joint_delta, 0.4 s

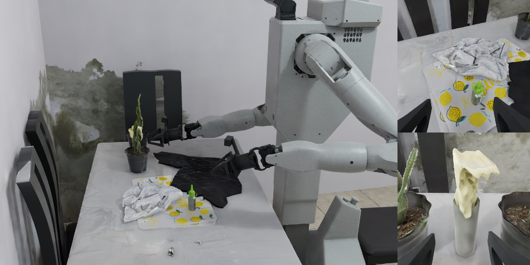R joints 3 -24 10 91 -25 -3 -9, 649 -306 115, 99 1 -17, 1 -100 0, 55. L joints -40 34 12 -130 29 20 13, 406 285 215, 84 -39 -37, -42 -91 1, 64. Camera 619 1800 914, -9 -93 -34, -100 10 0

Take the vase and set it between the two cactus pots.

R617480455642497469478502 L500500500500500500500501
